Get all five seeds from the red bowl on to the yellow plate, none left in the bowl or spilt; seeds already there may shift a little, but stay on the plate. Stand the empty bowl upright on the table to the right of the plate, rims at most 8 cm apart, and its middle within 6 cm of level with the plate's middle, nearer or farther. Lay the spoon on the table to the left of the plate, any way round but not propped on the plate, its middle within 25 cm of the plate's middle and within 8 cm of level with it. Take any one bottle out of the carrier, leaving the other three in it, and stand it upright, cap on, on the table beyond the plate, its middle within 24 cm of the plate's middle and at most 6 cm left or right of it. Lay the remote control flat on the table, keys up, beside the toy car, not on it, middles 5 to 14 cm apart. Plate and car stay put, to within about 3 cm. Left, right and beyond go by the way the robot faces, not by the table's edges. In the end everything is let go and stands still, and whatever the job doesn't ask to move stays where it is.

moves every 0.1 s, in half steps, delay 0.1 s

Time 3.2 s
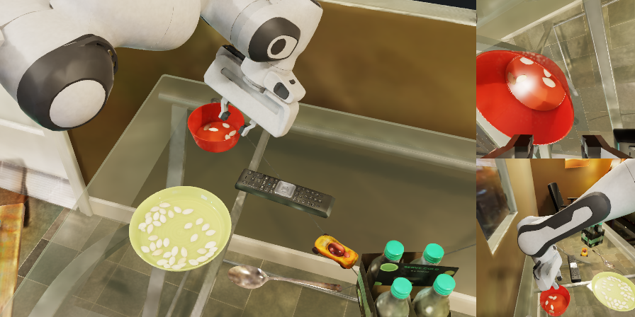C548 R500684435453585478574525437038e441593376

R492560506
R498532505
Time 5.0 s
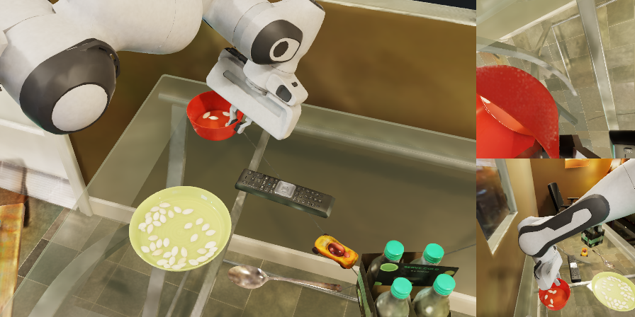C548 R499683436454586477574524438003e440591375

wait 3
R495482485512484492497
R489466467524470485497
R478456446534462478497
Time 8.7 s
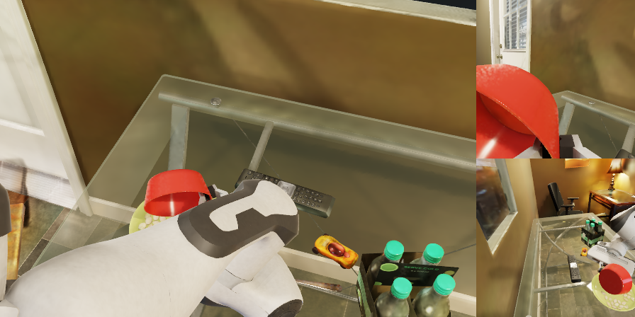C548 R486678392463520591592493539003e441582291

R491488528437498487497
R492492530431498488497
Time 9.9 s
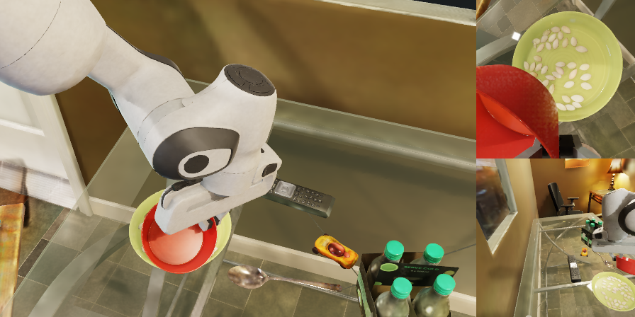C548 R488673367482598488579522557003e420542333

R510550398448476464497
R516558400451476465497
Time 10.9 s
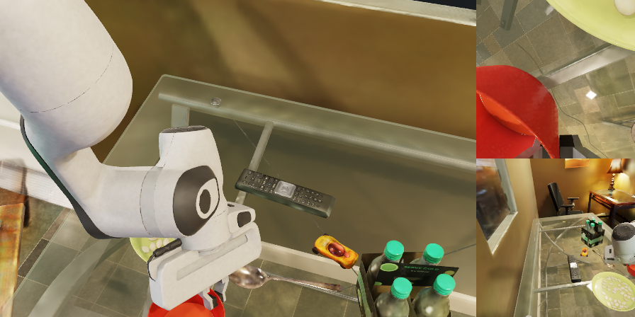C548 R490692344513586450574525562003e429550338

hold
hold
hold
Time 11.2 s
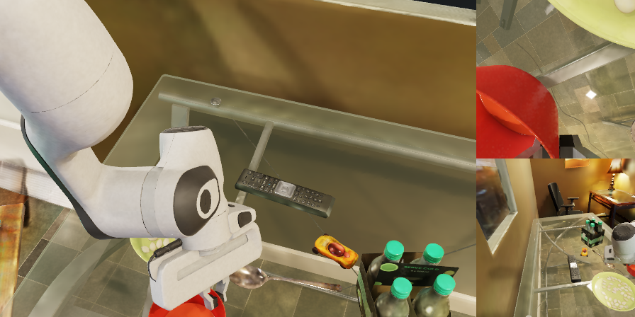C548 R490692344513586450574525562003e429550338

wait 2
R500500500500500500529
R500500500500500500529
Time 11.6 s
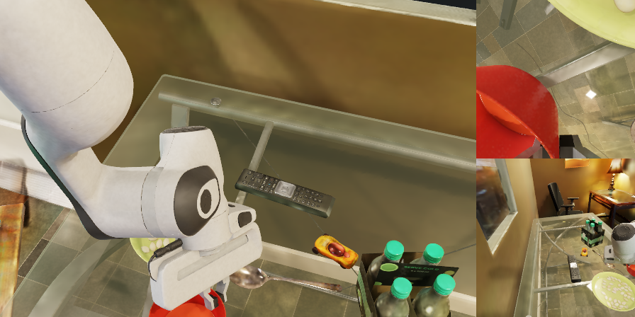C548 R491692344513586450574525562006e429550339

R500500500500500500523
hold
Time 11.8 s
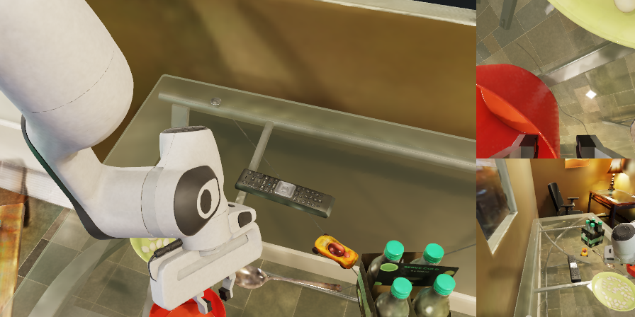C548 R491692344513586450574525562032e429550339

hold
hold
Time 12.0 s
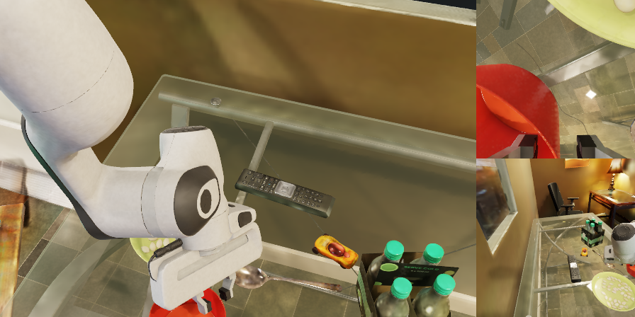C548 R491692344513586450574525562031e429550339

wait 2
R500468500
R501436502
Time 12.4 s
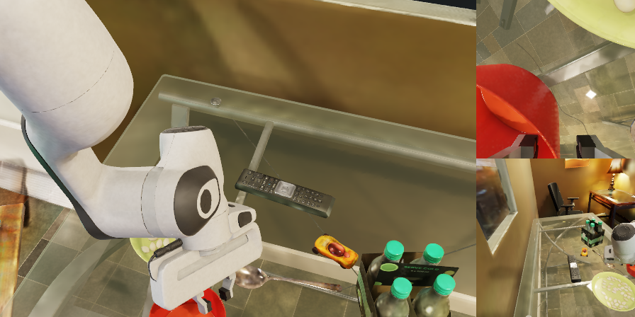C548 R491691344513586450574525562030e428549338

R523430511513482505500
R542454520525466511500
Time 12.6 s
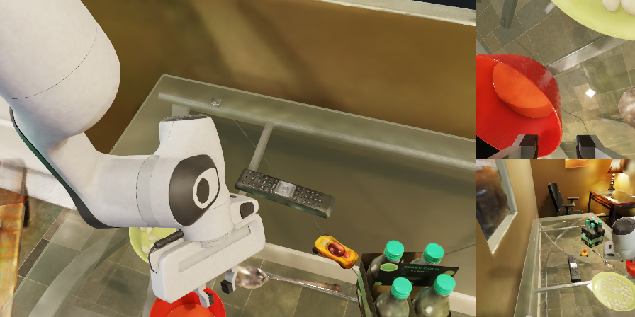C548 R492684345515586451572524565030e425546337

R567484522535456519500
R573490524534452522500
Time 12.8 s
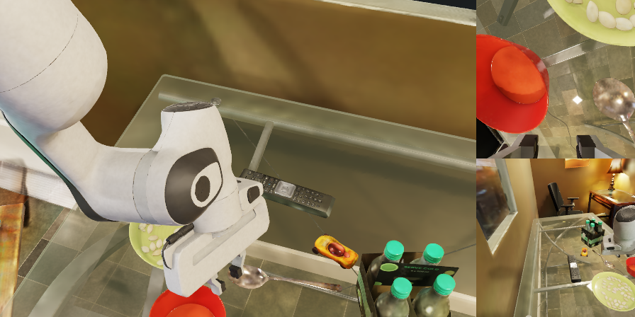C548 R497680347517591463561520577030e423544335

R551492525525468515500
R547494520521472517506
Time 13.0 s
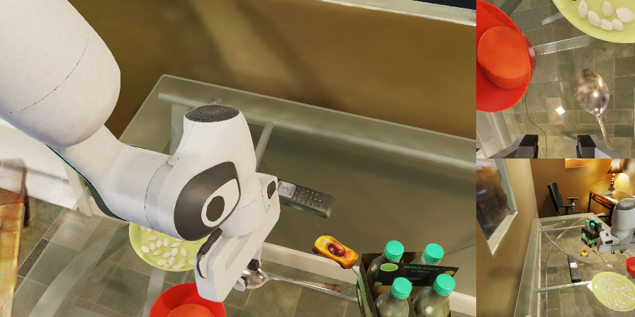C548 R506679350515596478545513588030e426546330

R533496518516476515506
R554494521524470518500
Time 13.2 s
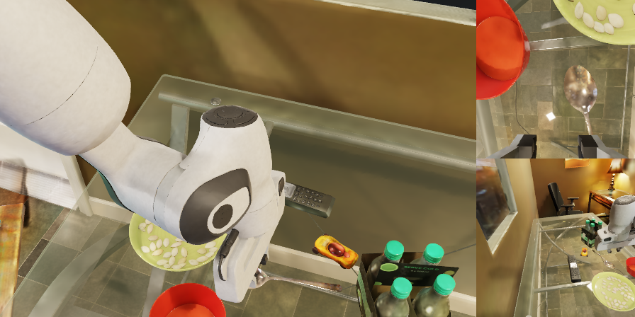C548 R509679352512598483537511592034e427548328

R537498514517476514500
R539512517518480516500
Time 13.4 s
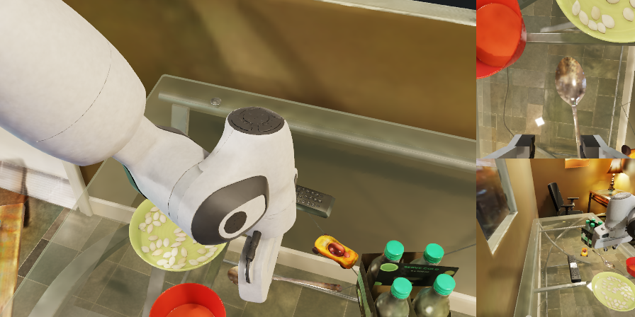C548 R513679353508599491527506596036e430550325

R538524516512474516500
R528550518512484512500
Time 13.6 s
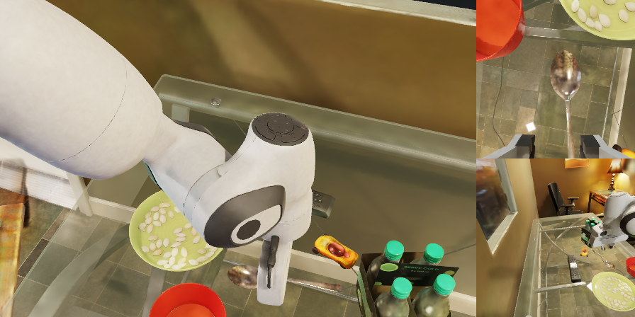C548 R517680355503600496518503598036e433554321

R514566502504496505500
R497544499
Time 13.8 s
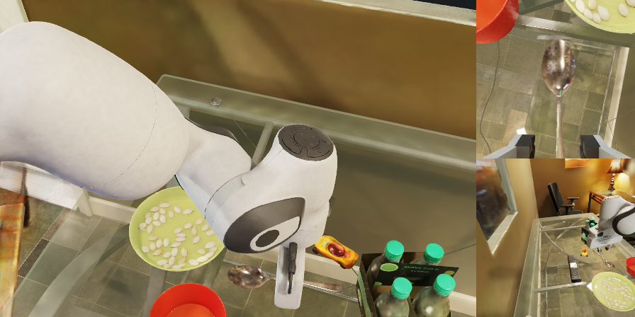C548 R520686356499600500514500599036e438559320

R501508502
R506484499
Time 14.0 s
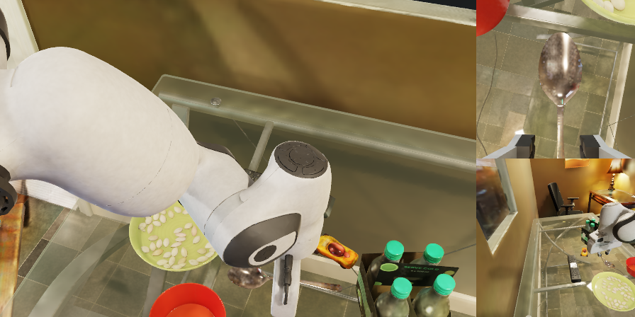C548 R519691356500600500514500599036e440562319

R499492498
hold
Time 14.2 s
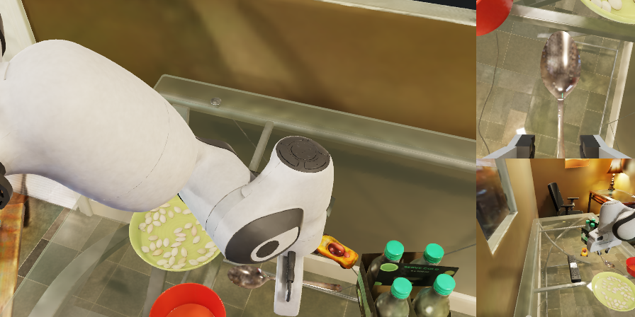C548 R519689356500600499514501599036e440561320

hold
hold
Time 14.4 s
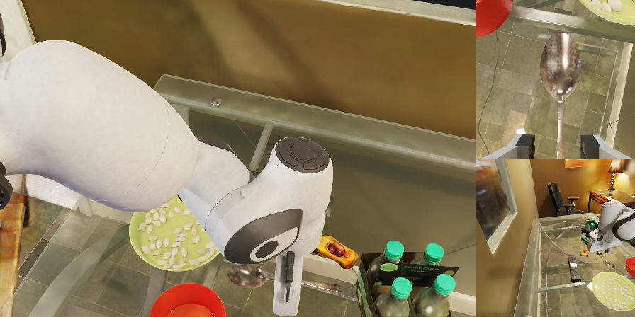C548 R519690356500600500514501599036e440561320

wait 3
R499524503
R498548505
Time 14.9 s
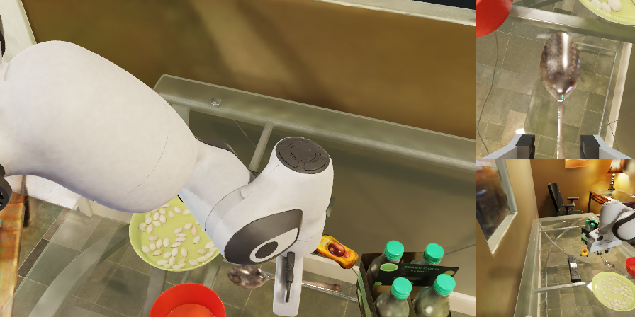C548 R519690356500600500514500599036e440562320

R500552504
R505534502
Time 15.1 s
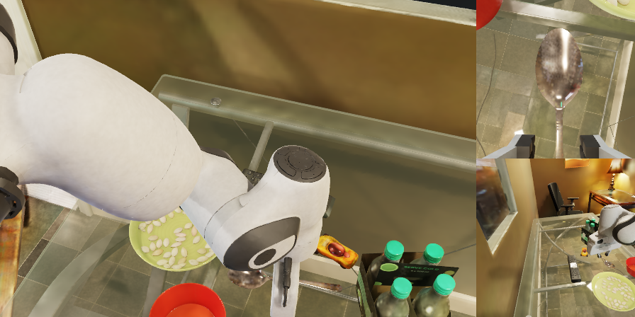C548 R518695357499600501514499599036e442564320

R506508499499502498465
R504502500499502498465
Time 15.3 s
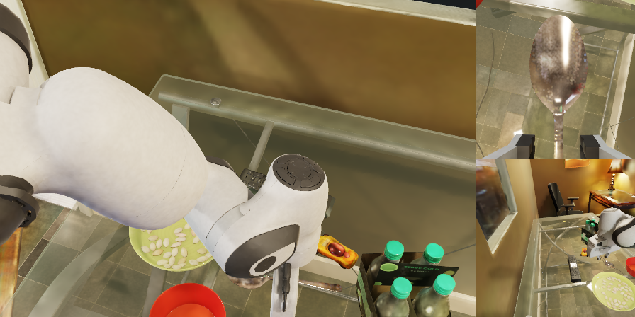C548 R519698357500600501514499599027e444567320

R502502499499500498481
R500502500497500499495
